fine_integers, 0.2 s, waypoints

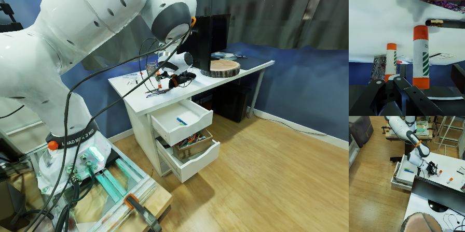R 626 272 81, 15 85 -50, -99 16 -1, 65. Camera -40 -475 431, 59 57 -57, 66 -75 -7
62584,27245,8139,-14335,16785,8159,6544

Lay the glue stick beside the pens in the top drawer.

63589,28994,6764,-14190,16898,8182,6627
